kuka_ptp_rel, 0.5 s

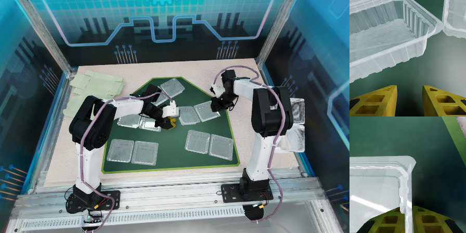R joints 3 115 77 -41 -13 -11, 403 -243 20, 17 24 -96, 29 -94 -18, 5. L joints -32 121 77 -22 40 54, 330 -25 30, -8 -70 -71, -100 9 2, 25. Camera -136 -6 824, 53 -3 -85, -6 -100 0

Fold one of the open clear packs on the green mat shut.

R: PTP_REL {A1 -0.02, A2 -0.30, A3 -0.47, A4 0.17, A5 -0.01, A6 -0.02}
R: GRIP(0.0)
L: PTP_REL {A1 0.03, A2 0.07, A3 -0.08, A4 0.06, A5 0.01, A6 0.02}
